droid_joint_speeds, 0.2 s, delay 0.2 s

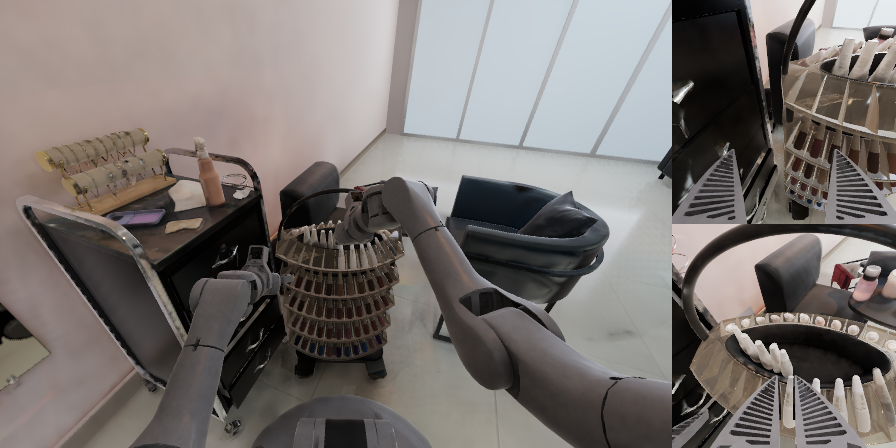R joints -34 4 -17 -79 32 -72 -23, 579 12 787, 62 24 -75, 25 -96 -10, 18. L joints 67 0 0 -103 1 55 1, 516 231 690, 77 2 -64, 1 -100 -1, 119. Base. Camera -115 23 1314, 83 1 -55, 1 -100 1

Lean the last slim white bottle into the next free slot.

[-0.12, -0.67, -0.36, -0.10, 0.04, 0.78, 0.77, 0.84, 0.00, 0.00, 0.00, 0.00, 0.00, 0.00, 0.00, 0.01, 0.000, 0.000, 0.00]
